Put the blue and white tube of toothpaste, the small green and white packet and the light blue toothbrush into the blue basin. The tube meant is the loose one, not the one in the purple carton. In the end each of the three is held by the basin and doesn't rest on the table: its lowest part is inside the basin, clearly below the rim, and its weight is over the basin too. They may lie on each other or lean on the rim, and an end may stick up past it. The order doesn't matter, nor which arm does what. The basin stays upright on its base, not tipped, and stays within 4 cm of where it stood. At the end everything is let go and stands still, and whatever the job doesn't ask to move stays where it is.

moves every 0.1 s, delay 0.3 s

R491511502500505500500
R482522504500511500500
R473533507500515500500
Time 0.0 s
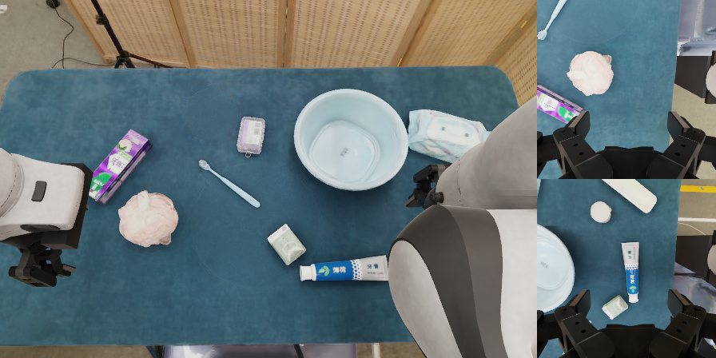C568 R556629280500600500501500400085e557545162 L431632279499600497501497400085e431544163

R468541508500517500500
R467545508499518500500
R467545508499519500500
R468545508499519500500
R468544508500519501500
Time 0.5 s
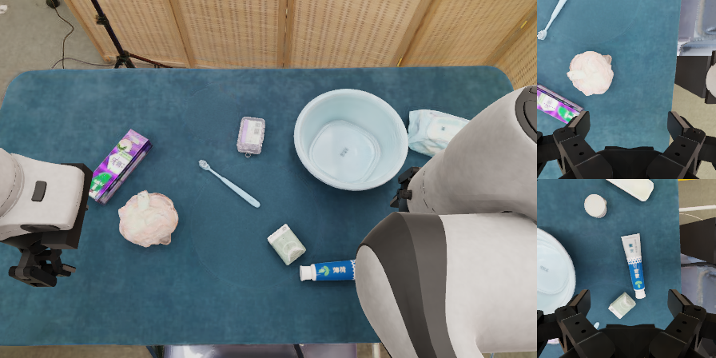C568 R551635281500600501490501401085e556544164 L431632279499600497501497400085e431544163

R468544508500519501500
R468544507500519501500
R468544507499519501500
R467544507499519501500
R467544508499519501500
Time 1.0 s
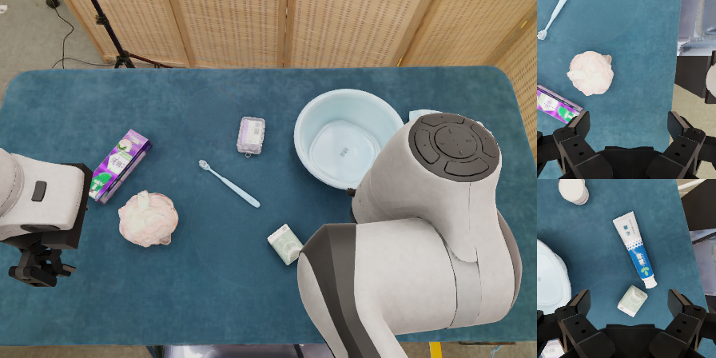C568 R538650285501600501465501406085e553539176 L431632279499600497501497400085e431544163

R468545508499519501500
R468545508499520501500
R469545509499520501500
R471546510499520501500
R472546511499519501500
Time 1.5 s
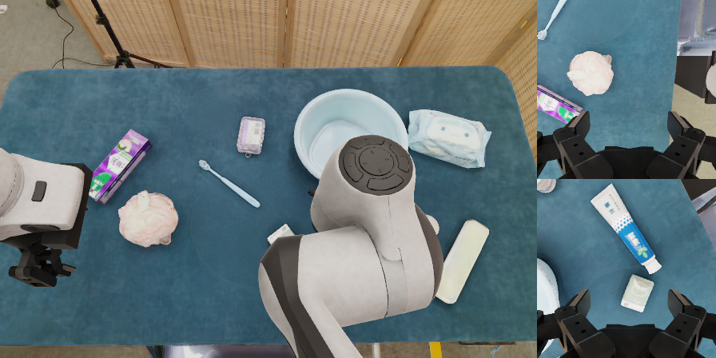C568 R528662287501600501447501415085e550537189 L431632279499600497501497400085e431544163

R481535510499513501500
R483534509499512501500
R485531509499512501500
R486531508500512500500
R488524506500509501500
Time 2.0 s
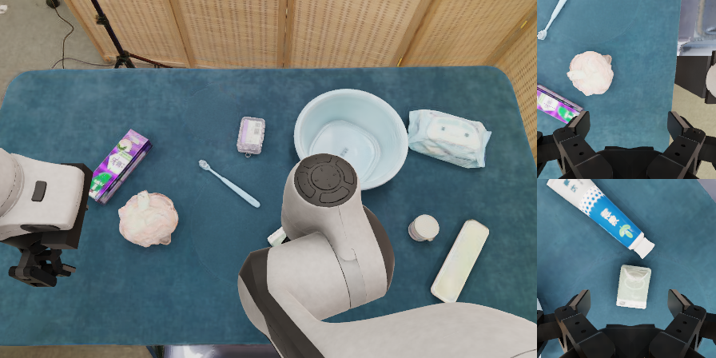C568 R518677288500600500429501429085e548537206 L431632279499600497501497400085e431544163

R490523505499506501500
R493521505500503501500
R494519505
R495518504
R496517503
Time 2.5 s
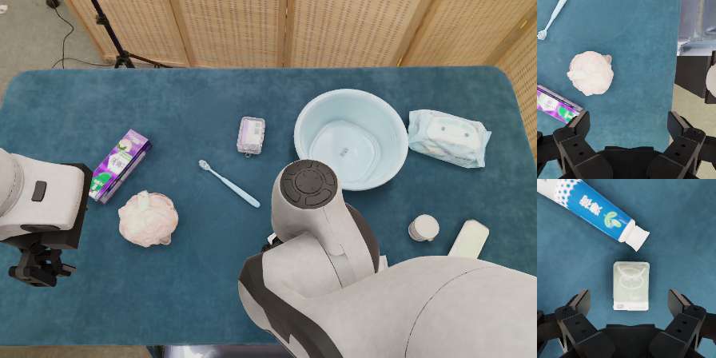C568 R514686290501600500421500438085e548539218 L431632279499600497501497400085e431544163

R497516503
R498516504
R498515504
R498513504
R498510503
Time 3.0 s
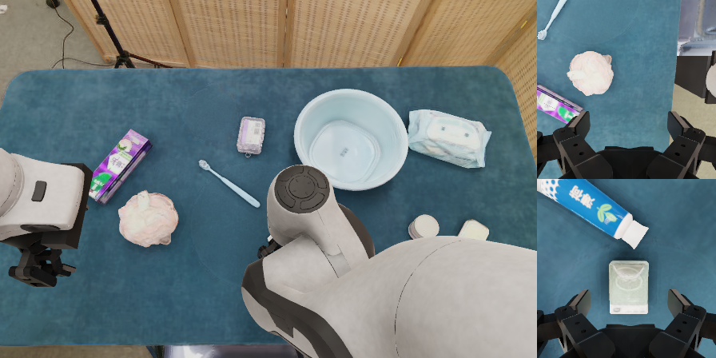C568 R513690290501600500421501438085e548541224 L431632279499600497501497400085e431544163

R497507502
R497506502
R498505502
R498505502
R498505501
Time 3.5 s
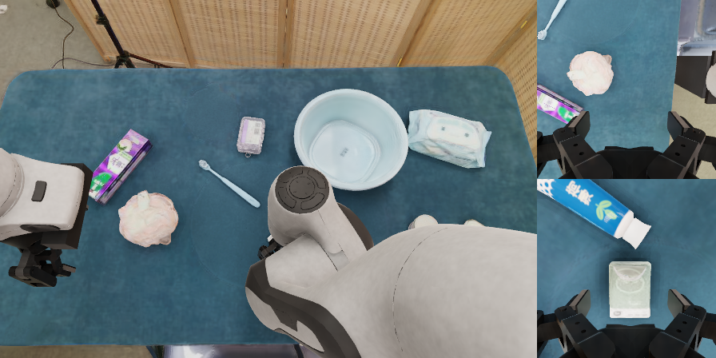C568 R513692290500600500421500439085e549542227 L431632279499600497501497400085e431544163

R498504501
R499502501
hold
hold
hold
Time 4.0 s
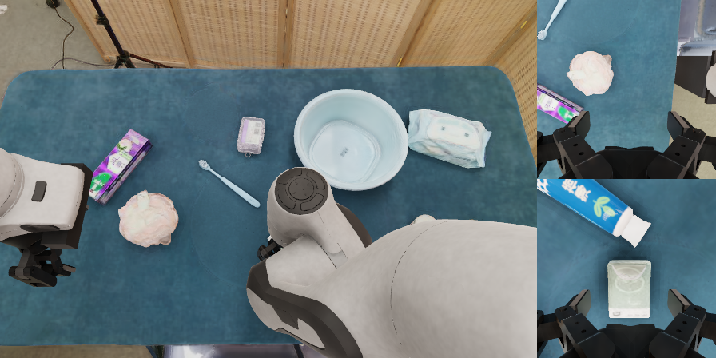C568 R513693291500600500421500439085e549542228 L431632279499600497501497400085e431544163

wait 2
R500508499
R500516499
R500520499
R499522498
R499517499
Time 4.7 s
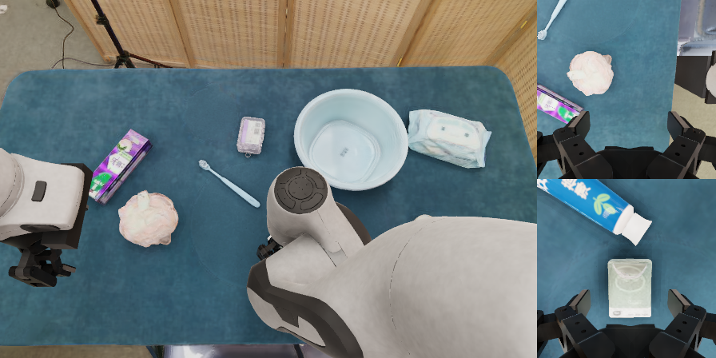C568 R512694291500600500421500439085e549543229 L431632279499600497501497400085e431544163

R498510501
R498505502
R498501502
R499500502500501500460
R499501501500501500460
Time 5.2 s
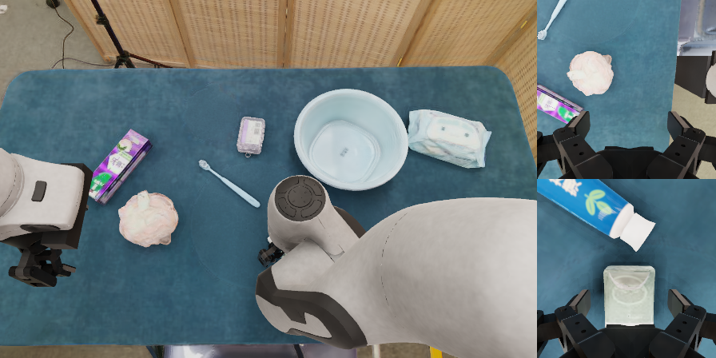C568 R513700290500600500421500439085e548545235 L431632279499600497501497400085e431544163

R500501501500501500460
R500501500499500500460
R500501500499500500460
R500501500500500500460
R500483500499500500460
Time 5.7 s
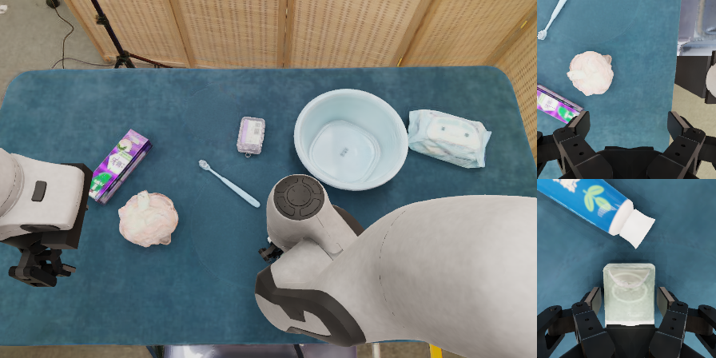C568 R512700291500600500420500440058e548546235 L431632279499600497501497400085e431544163

R500466499499500500460
R501445499499500500460
R504428498
R506418496501498498490
R508414493501497498490
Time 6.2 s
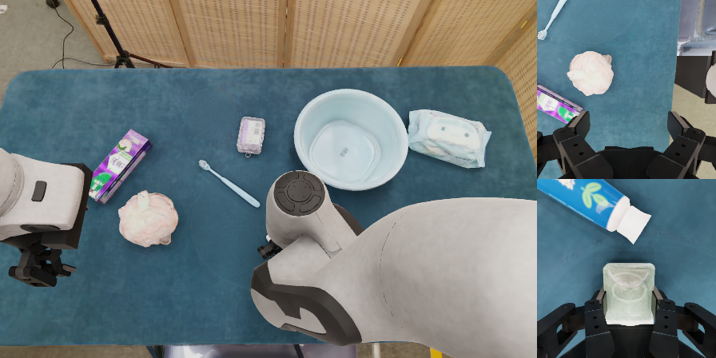C568 R511697292498600499419498441044e548545232 L431632279499600497501497400085e431544163

R508437491501497498490
R507460489
R505482488
R504496486
R503501486
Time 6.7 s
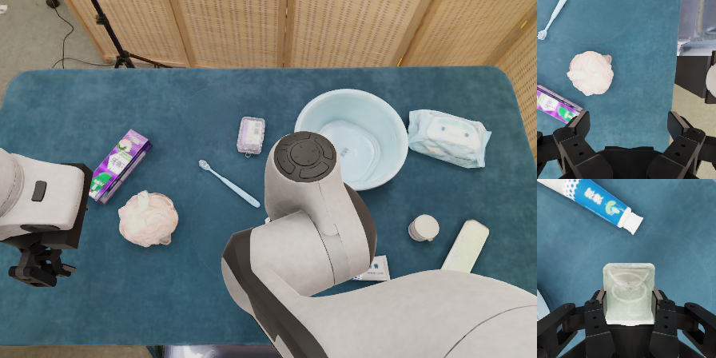C568 R511673294499600501419500441044e547538210 L431632279499600497501497400085e431544163

R503501487
R503499490
R503496494
R503495498
R502496500
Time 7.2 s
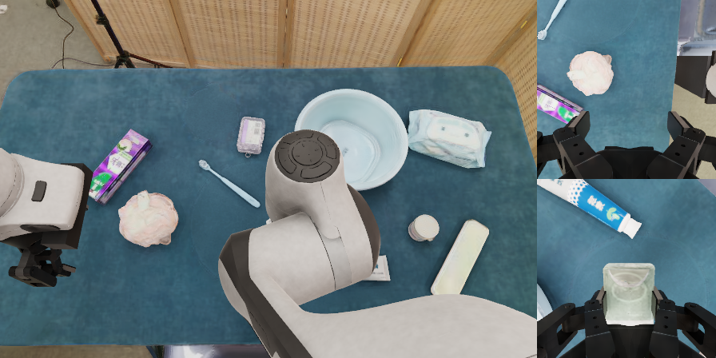C568 R512671292499600500420499440044e547537205 L431632279499600497501497400085e431544163

R502498501
hold
hold
hold
R499502501
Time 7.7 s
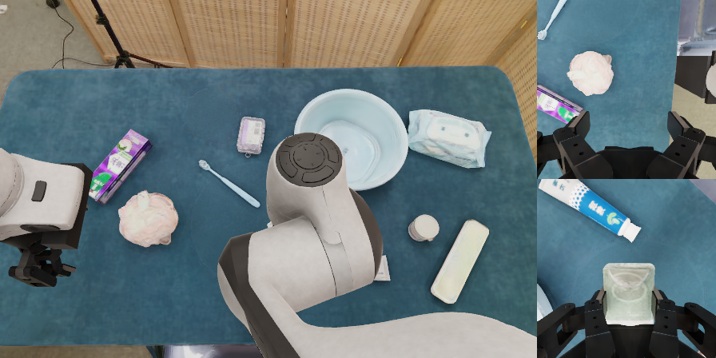C568 R512669291500600500421500439044e547537203 L431632279499600497501497400085e431544163

R498501501
R498501501
R498501501
R499501501
R499501501
R507501512500498500490
R516501523500496500490
R524501535500494500490
R529501543500493500490
R531502546499492500490
R530503546499492500490
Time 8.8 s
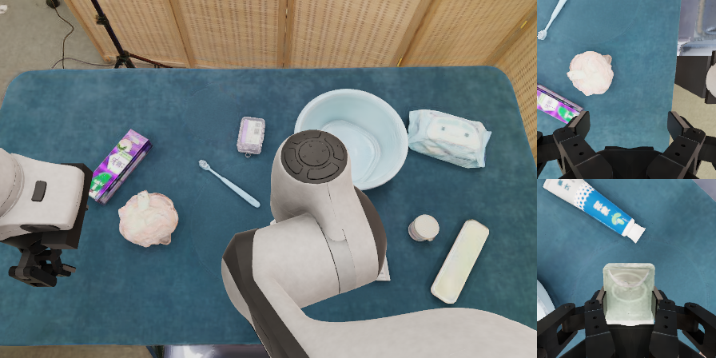C568 R515669293500600500422500438044e547537204 L431632279499600497501497400085e431544163

R529504545499492500490
R528503544499491499490
R528503544499491499490
R529502544499491499490
R530502544499491499490
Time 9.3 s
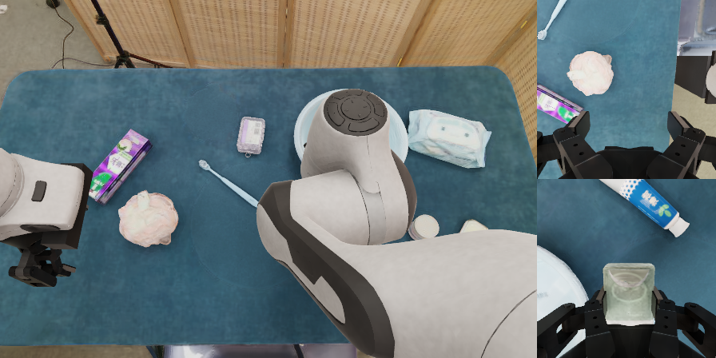C568 R525669306499600501427500432044e550538213 L431632279499600497501497400085e431544163

R531502544499492499490
R531503545499492499490
R531503545499491499490
R531504545499491498490
R531505545499491498490
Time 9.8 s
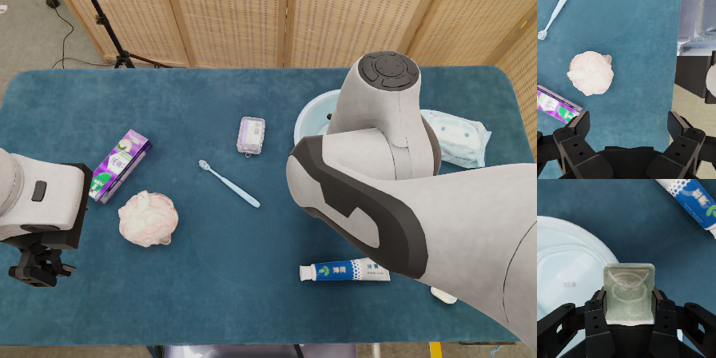C568 R537669321499600501435500424044e554540224 L431632279499600497501497400085e431544163

R531509545499492498490
R530513544499492499490
R529521542499491499490
R527529539499491498490
R522538531499492498490
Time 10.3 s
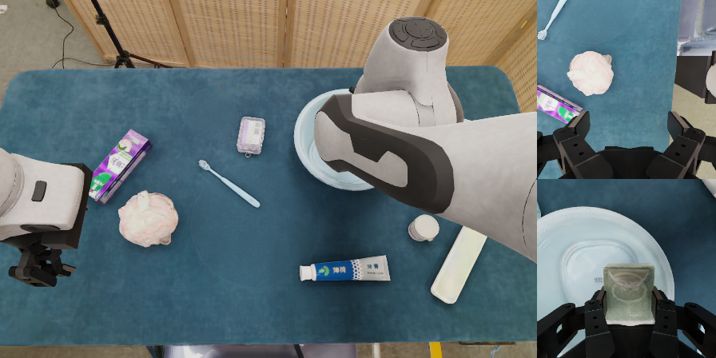C568 R547670335499600501442500418044e559545234 L431632279499600497501497400085e431544163

R516544526499494498490
R510546519500496498490
R507543516501497498490
R505537513502498498490
R504524512502498498490
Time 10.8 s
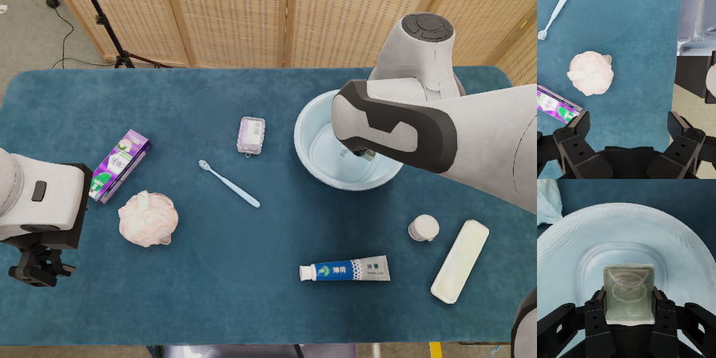C568 R554679343498600499449498414044e563551245 L431632279499600497501497400085e431544163

R503518512502499497490
R504515511503499497490
R504514511503499497490
R504514510503499497490
R504514509502499497490
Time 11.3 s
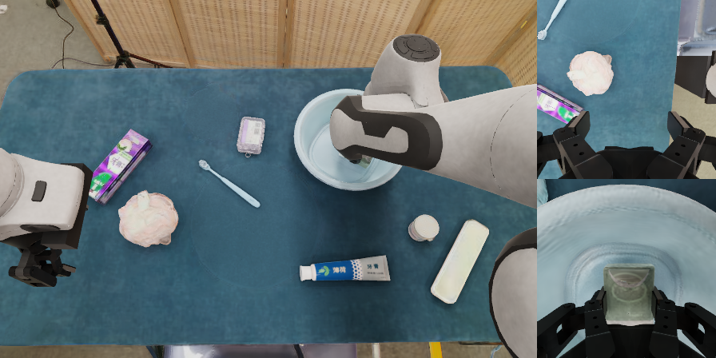C568 R555691344497600497450496413044e565558253 L431632279499600497501497400085e431544163

R504514509502500497490
R504513510502500497490
R504513510503500497490
R504510510503500497490
R504507509503500497490
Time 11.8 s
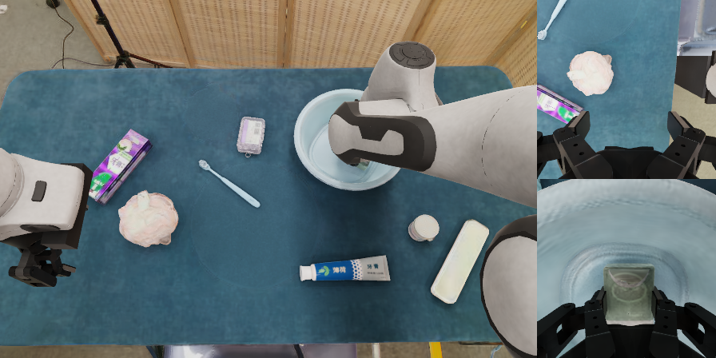C568 R555696345498600497451497413044e565560255 L431632279499600497501497400085e431544163

R504505509502500497490
R504503509502500497490
R504503509502500497523
R504503509502500497523
R503503507502500498523
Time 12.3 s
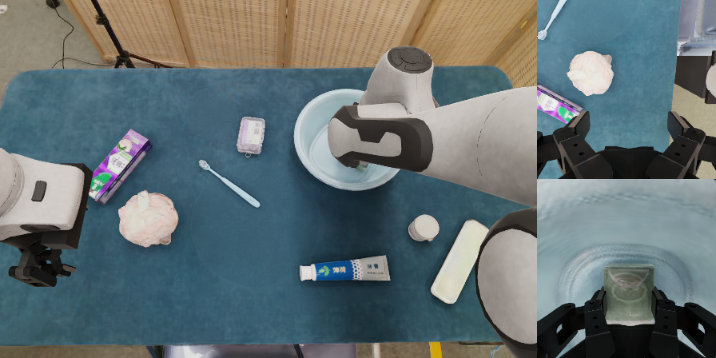C568 R555698345497600498451497413044e565561256 L431632279499600497501497400085e431544163

R501502505502501499516
R500502503501501499507
hold
hold
hold
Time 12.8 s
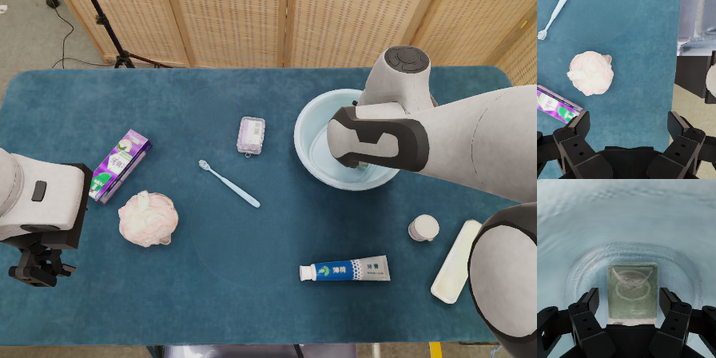C568 R556698347500600500451499413067e565562257 L431632279499600497501497400085e431544163

hold
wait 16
R500484499 L506506505500502500495
R500469499 L511511511500504500495
R500455498 L517516516500506500500
R500460496 L516515514500506500500
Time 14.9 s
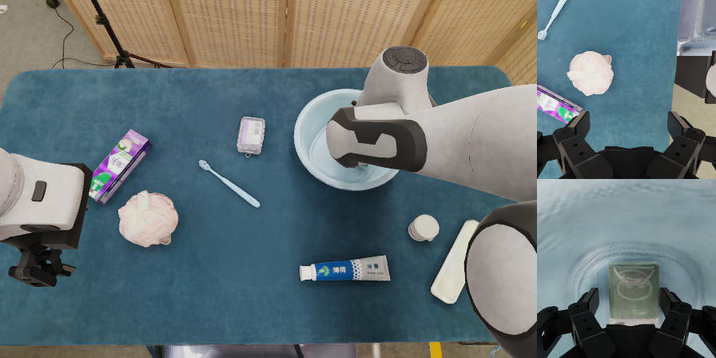C568 R556699347500600500451500413067e564562257 L431632279499600497501497400084e431544164

R498456493 L519516515500506499500
R497456491498499502500 L520516517500507499500
R496452490497499502500 L522517520501508499500
R497463489497499502500 L519513516501506499500
R497461490497499502500 L520514516500506498491
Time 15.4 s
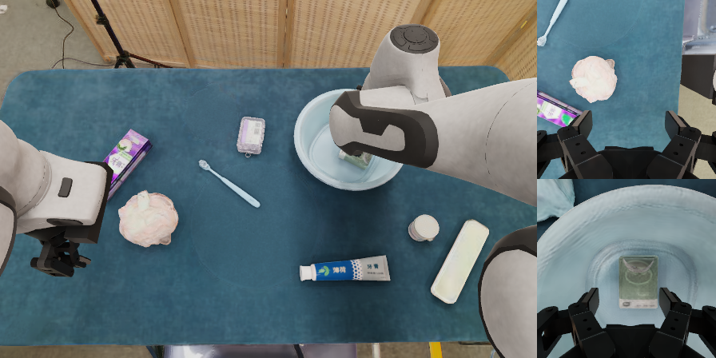C568 R557686350502600502450503413067e563557252 L435637283498600497496497400080e430542169

R496459490497498502500 L521515517500507498491
R496454491497498503500 L523517520500508498494
R496463492497498503500 L520514516500506498500
R496475493498498503500 L523518519500507498500
R496488493498498502500 L527521523500508498500
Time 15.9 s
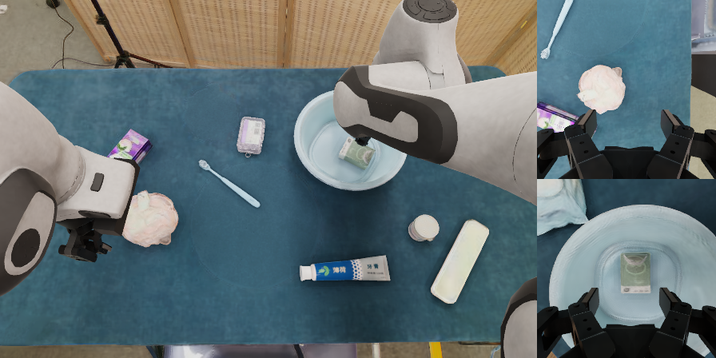C568 R557672349502600502449502414067e562551245 L440642288497600498488498401071e430539177

R496497493497498502500 L532525527500510498491
R496500493497498503500 L535529530500511498491
R496500493497498503500 L536531531500512498490
R496499495498498502500 L536532532499512498500
R498499497 L535532532499512498492
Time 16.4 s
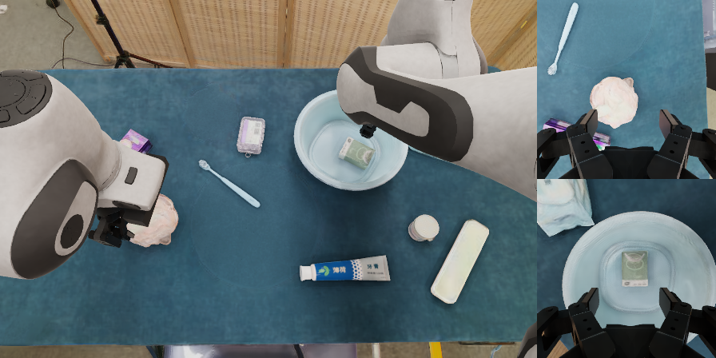C568 R557665349502600502449503414067e561549241 L446648293497600499481498402068e431537186

R498498499 L535532532499511498495
R499498500 L535532532500511498492
R500498500 L534532532500511498495
R501498500 L534532532500512498492
L533532532500512499500
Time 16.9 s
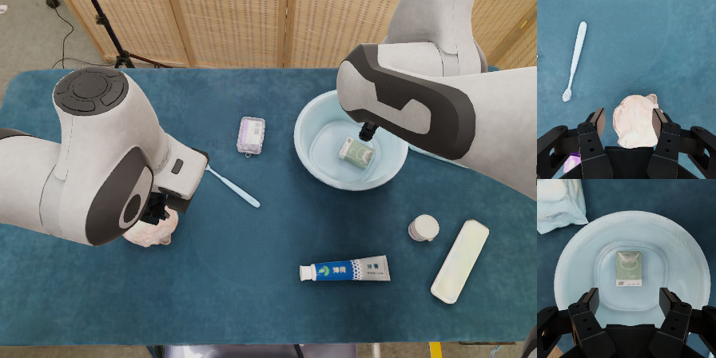C568 R556665347500600499451500413067e562549241 L458659304498600499466499406052e435537205

L532533532500512499493
L532534532500512499500
L530536531500512500491
L529538531501512500495
L521528524501509500500
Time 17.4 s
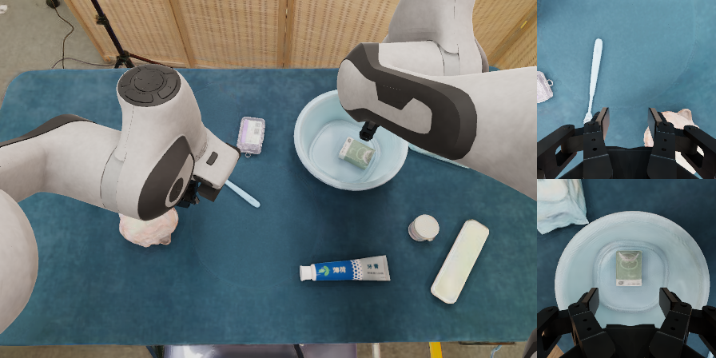C568 R556664347500600500451500413067e562548241 L468669313499600499455499411044e438540220

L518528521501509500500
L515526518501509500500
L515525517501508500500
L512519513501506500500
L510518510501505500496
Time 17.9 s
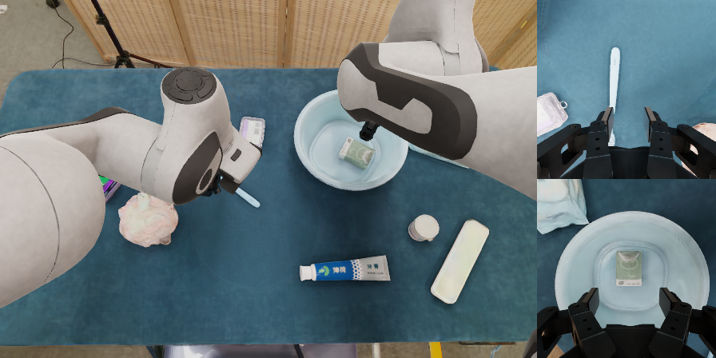C568 R556664347500600500451500413067e562548241 L477681321500600499445499417035e442546235

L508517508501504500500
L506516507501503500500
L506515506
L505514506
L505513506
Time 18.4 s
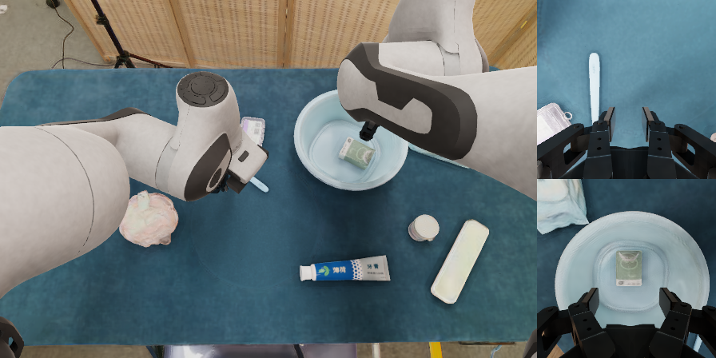C568 R556664347500600500451500413067e562548241 L480687324500600499441499420031e444550242

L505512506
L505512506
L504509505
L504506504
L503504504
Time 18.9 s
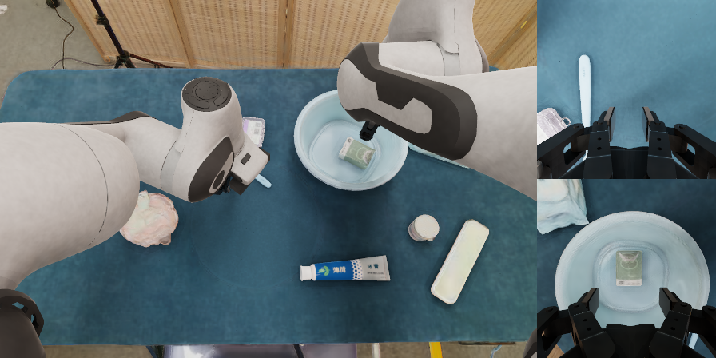C568 R556664347500600500451500413067e562548241 L480691325500600499440499420031e445552245

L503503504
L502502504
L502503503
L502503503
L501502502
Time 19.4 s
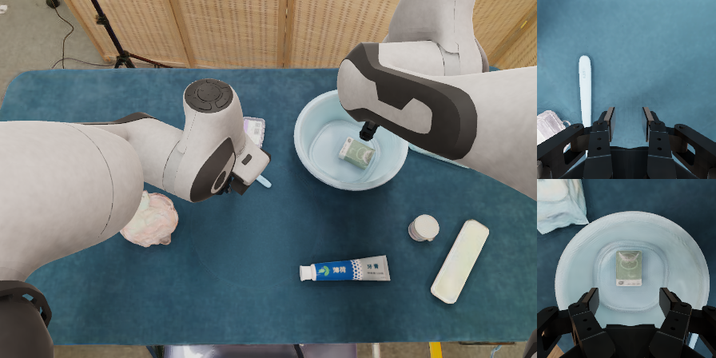C568 R556664347500600500451500413067e562548241 L481693325500600499440499420031e445553246

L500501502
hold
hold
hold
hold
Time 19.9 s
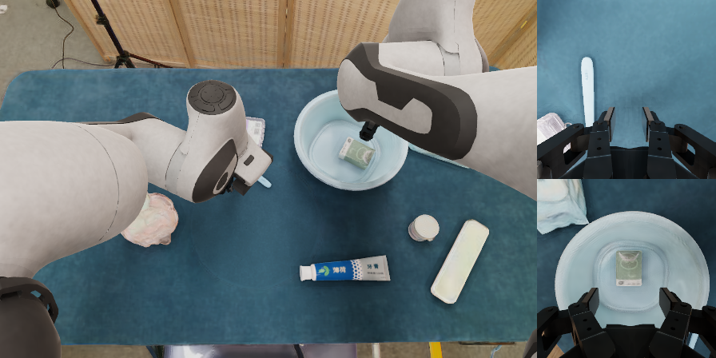C568 R556664347500600500451500413067e562548241 L482693326500600500439500421031e446554246

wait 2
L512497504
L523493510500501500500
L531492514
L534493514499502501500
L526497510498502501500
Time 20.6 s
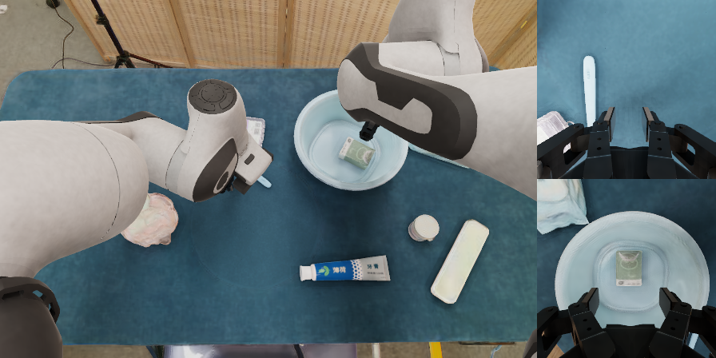C568 R556664347500600500451500413067e562548241 L483693327500600501439501421031e446554247

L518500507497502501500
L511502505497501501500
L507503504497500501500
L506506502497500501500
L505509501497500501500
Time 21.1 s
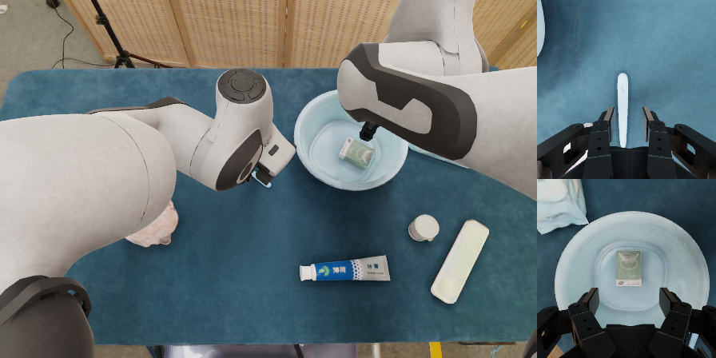C568 R556664347500600500451500413067e562548241 L493691332501600503437503422031e450556248

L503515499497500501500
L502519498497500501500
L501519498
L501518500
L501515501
